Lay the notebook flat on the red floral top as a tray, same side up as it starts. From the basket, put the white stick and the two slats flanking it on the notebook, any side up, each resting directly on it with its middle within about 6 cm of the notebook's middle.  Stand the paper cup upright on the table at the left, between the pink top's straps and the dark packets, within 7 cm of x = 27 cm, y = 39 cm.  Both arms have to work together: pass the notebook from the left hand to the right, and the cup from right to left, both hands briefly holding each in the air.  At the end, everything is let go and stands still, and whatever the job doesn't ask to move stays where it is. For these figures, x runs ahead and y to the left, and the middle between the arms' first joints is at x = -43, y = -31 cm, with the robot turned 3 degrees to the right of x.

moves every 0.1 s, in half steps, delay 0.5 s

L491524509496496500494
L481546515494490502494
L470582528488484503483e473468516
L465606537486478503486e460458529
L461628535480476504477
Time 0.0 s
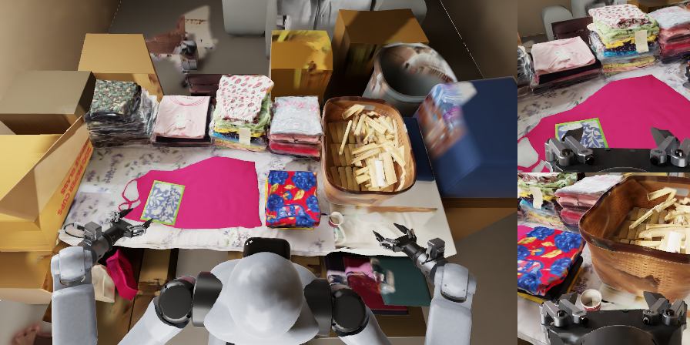C560 R624762350472558576594503533090e613731210 L400757361535557574591500457090e398728219

L459632535480476502485
L461624539482478501479e445488568
L463618539484478501486e441476575
L472592524486484503486
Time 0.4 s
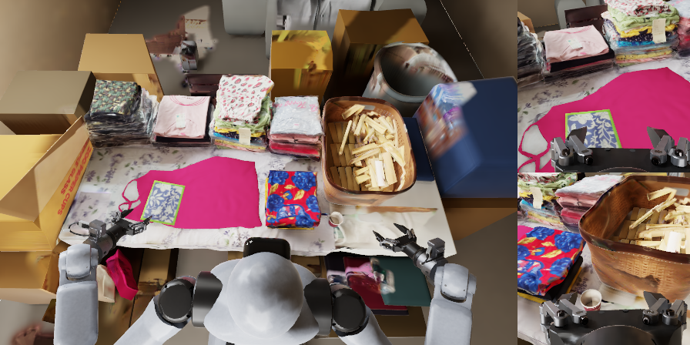C560 R624762350472558576594503533090e613731210 L392774368522564573596500471071e392725224

L479566512490490501492
L489530509496494500500e482486527
L494510504e489484515
hold
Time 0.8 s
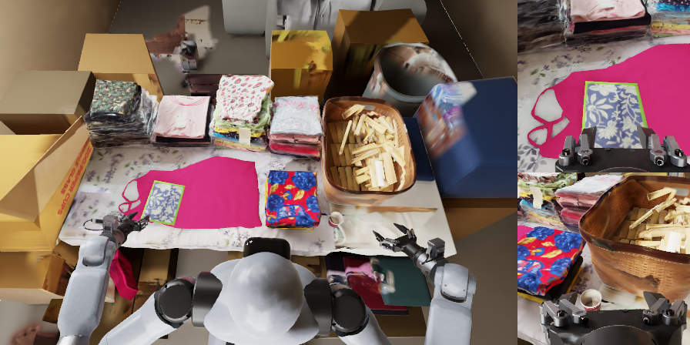C560 R624762350472558576594503533090e613731210 L384797376509573568599500487047e383722234

hold
hold
L504506528496502500500
L508512554494502500500
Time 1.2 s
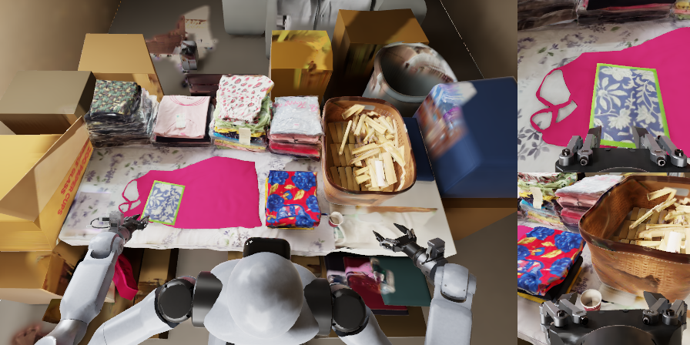C560 R624762350472558576594503533090e613731210 L382803377507575566600500491042e379720241

L515518597490502503500
L517528621486502503500e447454675
L521526641486504503500e460432708
L512536637482502503500
L510540636482502505500
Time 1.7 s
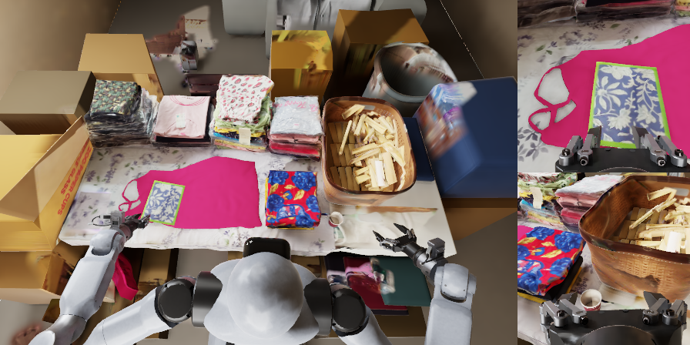C560 R624762350472558576594503533090e613731210 L384805384507577563600499490042e374717255

L506536638483502507500
L503536614484502505500
L497532596488500505500
L490536555494498502500
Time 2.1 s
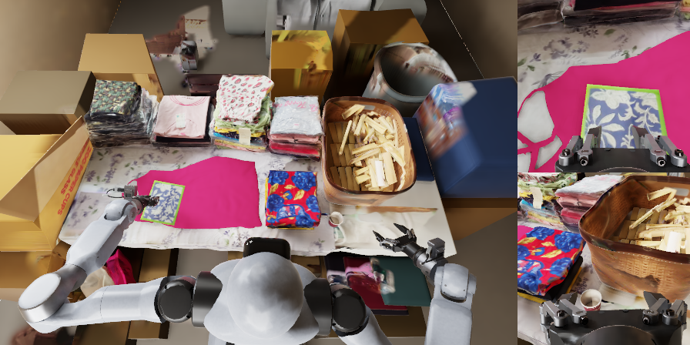C560 R624762350472558576594503533090e613731210 L390811412508583555599498488042e371708290

L494534531
L490542507e521502535
L496542502e521500533
L491532487
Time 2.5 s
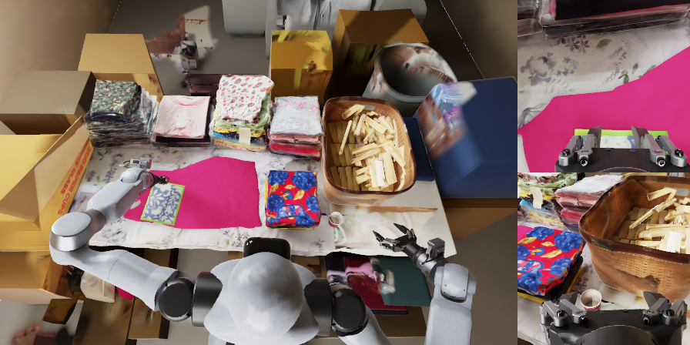C560 R624762350472558576594503533090e613731210 L393817434507588547599499487042e378702320

L490522477
L493514466
L497508460
L498500476
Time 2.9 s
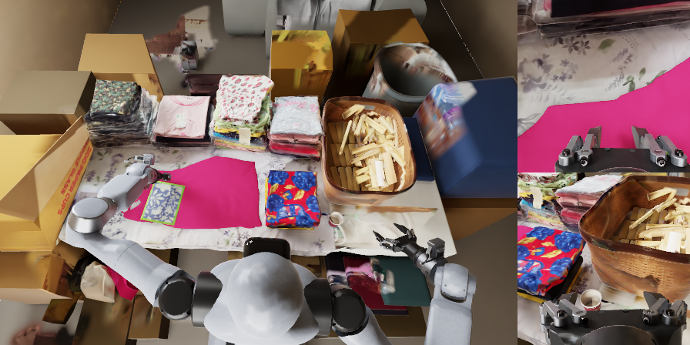C560 R624762350472558576594503533090e613731210 L392824436507588547599499487042e382703327

L501500488
hold
hold
hold
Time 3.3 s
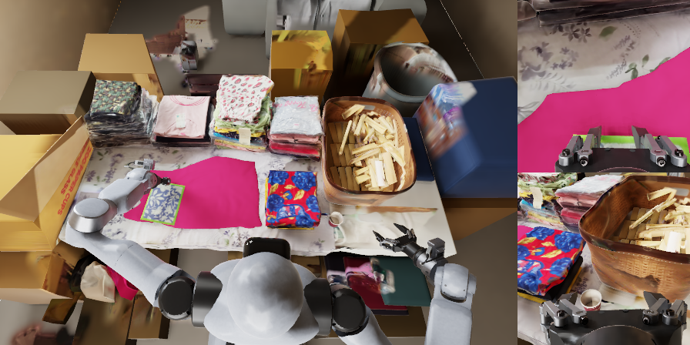C560 R624762350472558576594503533090e613731210 L391827432506588547599500487042e381703327

hold
R475504510502496502500
R449508520504492502500
R404514535508486503500e515478507
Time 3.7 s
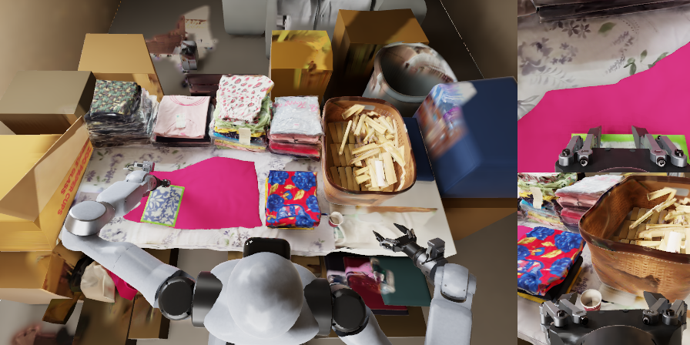C560 R623762351471558576594503533090e613730210 L391827430507588547599499487042e380703325

R375516546510480505500e527472514
R355528545508476505500
R355524549510478505500
R351520549511478507500e554494554
R351520547511478507500e568486571
R351528541508478505500
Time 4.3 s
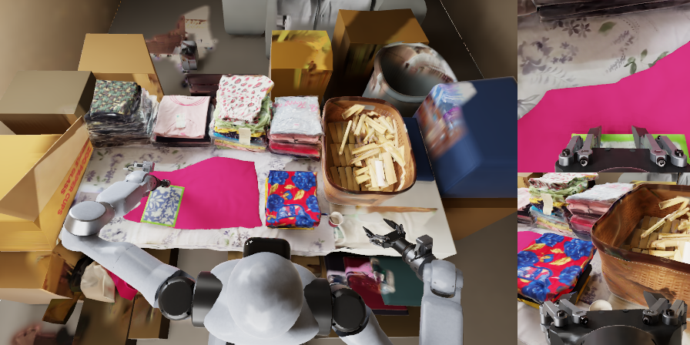C560 R605765358463553576591502542090e617730214 L391827430507588547599499487042e380703325

R353528539506478504500
R352530535504478504500
R352532533504478502500
R353540525502480500500
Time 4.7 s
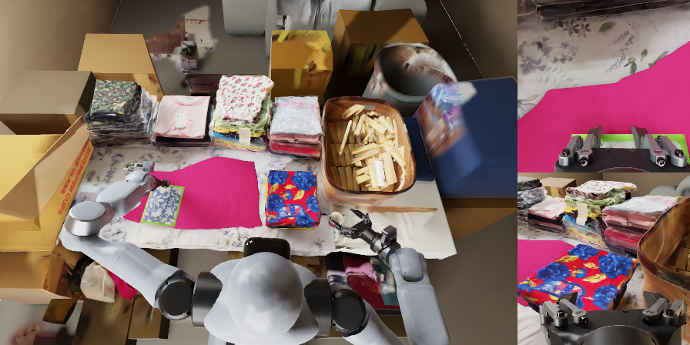C560 R580769368452546575585501553090e626728224 L391827430507588547599499487042e380703325

R357546521498482496500
R363558514495482492500
R353562513495480492500e413438775
R350560507493482492494
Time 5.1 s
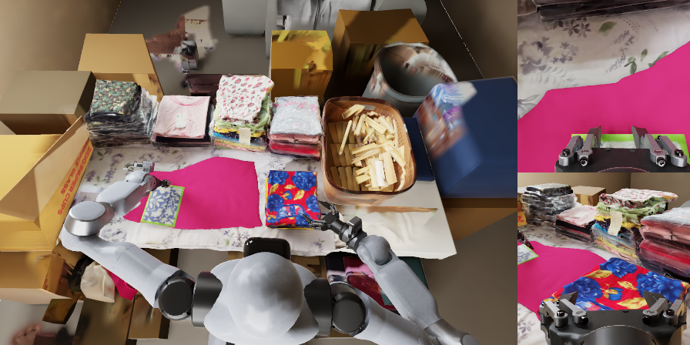C560 R551774377441540570576500564090e639717256 L391827430507588547599499487042e380703325

R359552513493486492494
R357548513494486494493
R359548517496486494500e393552616
R361550519495486492500e393558596
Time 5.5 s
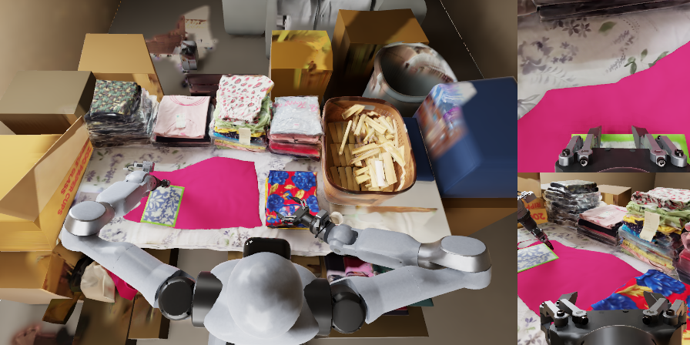C560 R522782382434543562568499573090e637695309 L391827430507588547599499487042e380703325

R359548521496488494500
R359546523496488494500
R361548521495488492500
R367558522495490492494
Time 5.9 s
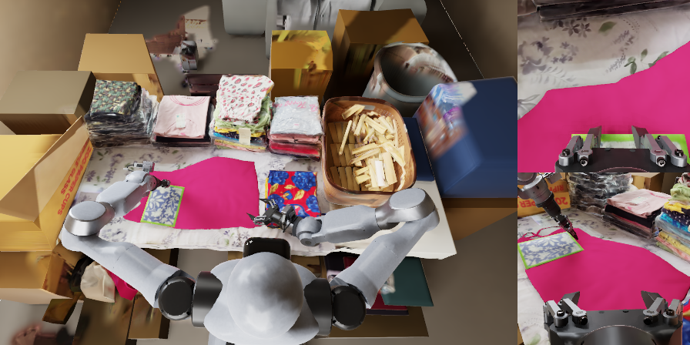C560 R494793385431549553561499579083e615699342 L391827430507588547599499487042e380703325

R371568522496492494494e388574531
R395588522496496494500e401588516
R411600521496500494500
R441584517498500494500
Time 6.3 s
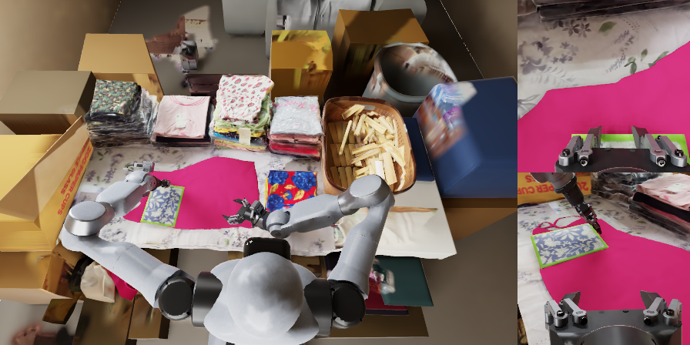C560 R462805388429556544552499585082e589711358 L391827430507588547599499487042e380703325

R461558511
R485530511
R494512502
hold
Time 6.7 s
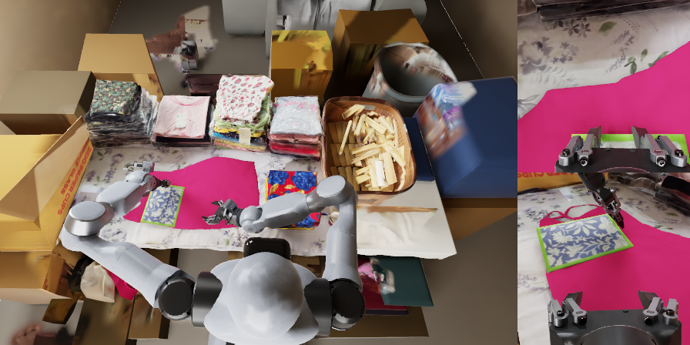C560 R443820390430560540549500587077e572722362 L391827430507588547599499487042e380703325

hold
hold
R500506498
R500512498
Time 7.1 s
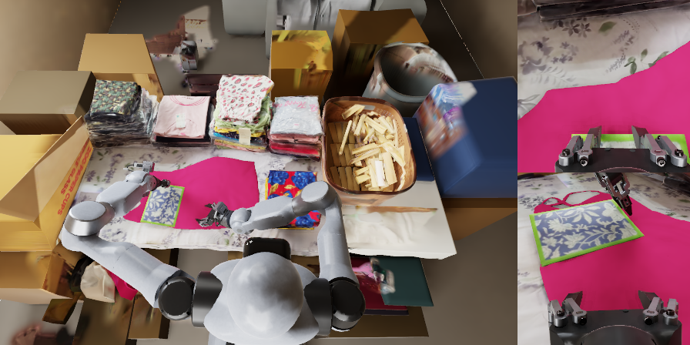C560 R438827392431561540549500587077e564729362 L391827430507588547599499487042e380703325

R500514498
R500512500
R500510500
R500510500
R500508500
R500508498
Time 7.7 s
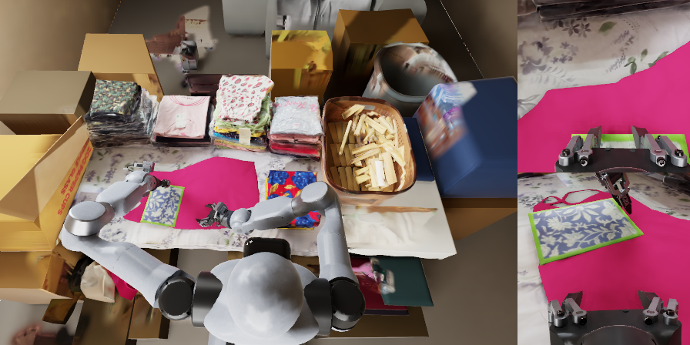C560 R438829392431561539549500587077e563730361 L391827430507588547599499487042e380703325

R502508498
R502508498
R502508498
R502508498
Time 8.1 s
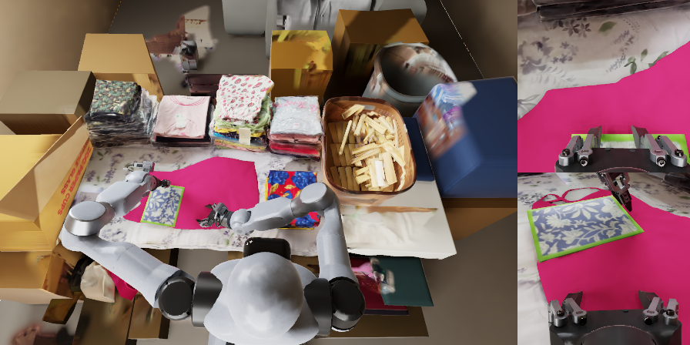C560 R438830392431560540549500587077e563731361 L391827430507588547599499487042e380703325

R504510498
R504510498
R504510498
R504510498
R504510498
R504510498
R504510498
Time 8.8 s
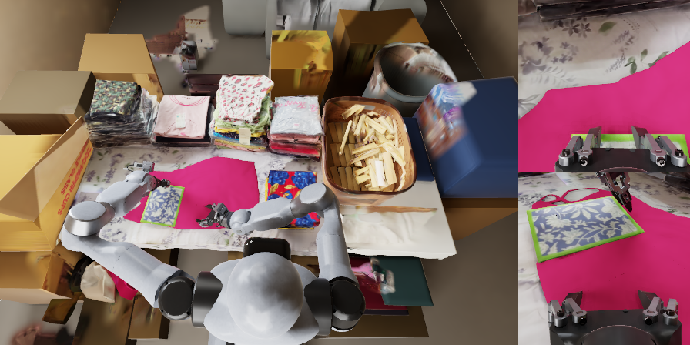C560 R437831392430560540549499587077e562731361 L391827430507588547599499487042e380703324

R504510496
R504510496
R504510498 L499504484
R504510496 L498506468
R504510496 L496506446
R504510496 L497506434
R506510496 L499506428
R506510496 L501504430
R506512496 L501504428
R506512496 L501504428
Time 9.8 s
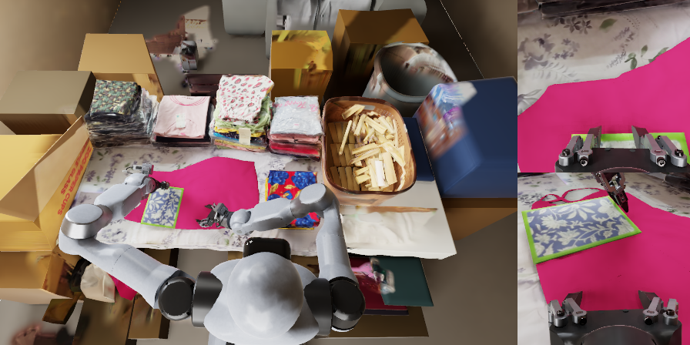C560 R437831392430560540549499587077e562732361 L390827425506588547599500487042e377703319

R506512496 L501504428
R506512496 L501504430
R506512496 L501504436
R506512496 L500504444
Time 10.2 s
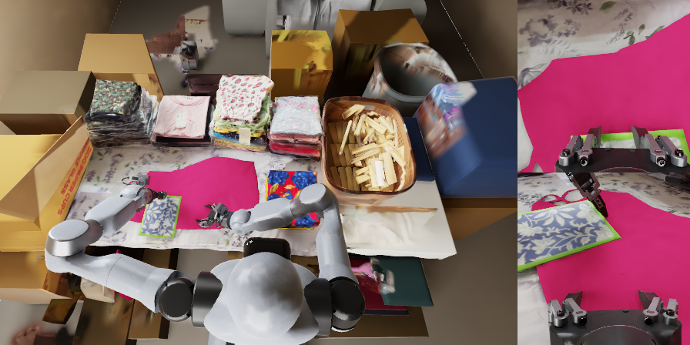C560 R437831392430560540549499587077e562732361 L389827412506588547599500487042e372704307

R506512496 L501504466
R506512496 L503504486
R506512496 L504504496
R506512496 L502504496
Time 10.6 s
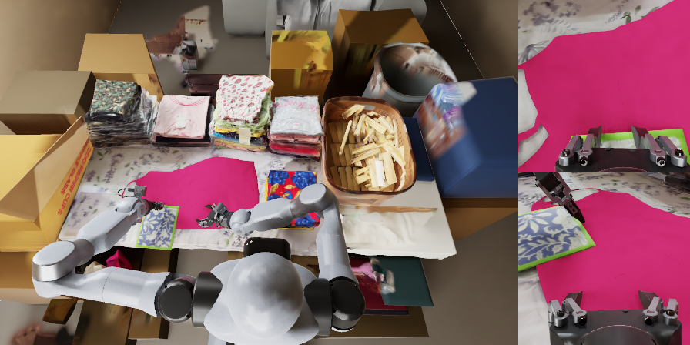C560 R437831392430559540549499587077e562732361 L388827399506588547599500487042e369706293

R506512496 L502504496
R506512496 L502502496
R506512496
R506512496
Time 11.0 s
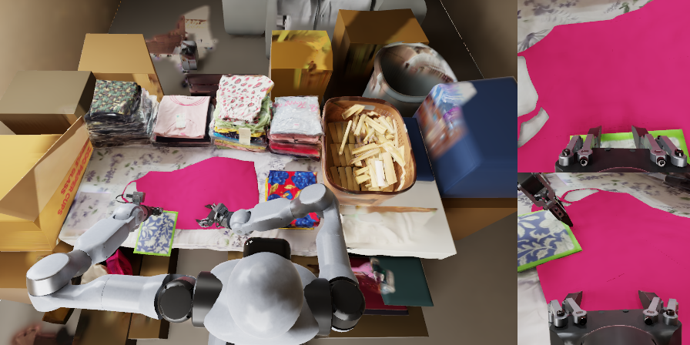C560 R437831392430559540549499587077e562732361 L388827395506588547599500487042e368708287

R506512496
R506512496
R510488495 L498480500
R512462495 L498458502
R525428492494506504500 L501432508502502502500
R535404491491510513500 L503414514504504504500
R567410481482522529500 L505428490513514513500
R592418473475532544500 L503446464518524525500
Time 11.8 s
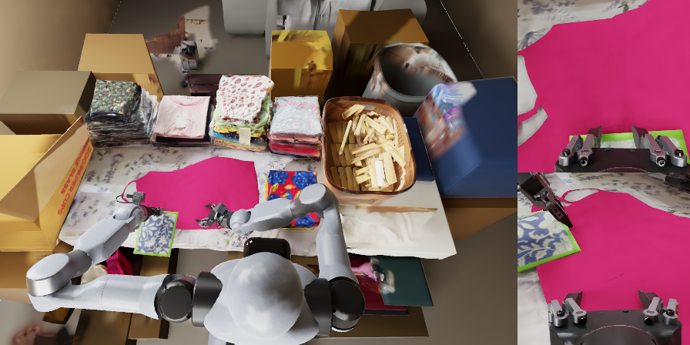C560 R438829392431560539549500587077e565730361 L388826393506589545599499487042e368709284

R610434464469534546500 L508478425519530533500
R605430460470534548500e628500444 L511490413523536538500e525480386
R603426462472534548500e616492439 L514504399521540539500e530452391
R605432460471532546500 L510506395519540543500
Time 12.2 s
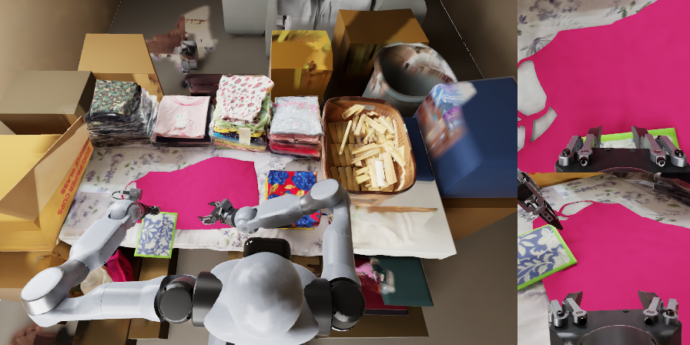C560 R446814391428555542556511582077e578726359 L387815392503588547598506482042e369712273

R606432464470534548500 L508508395519538541500
R606432466470534548500e597498410 L510512393517538539500
R608434468472532550500e591488405 L506514391517538541500
R612440467472530550500 L504516391517536541500e552480424
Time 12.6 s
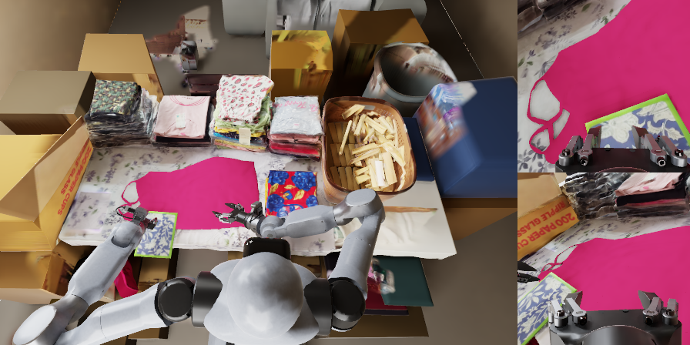C560 R471799385424537553564551557077e607728346 L387812372492578562582540460042e375711249

R618456469470526552490 L502520390515534543500e556500422
R618458473474524556490e564466397 L494518398519532543500
R619476479476520552485e547462412 L497528412515528543510
R613484479480514550490 L494540418511522543510e527536464
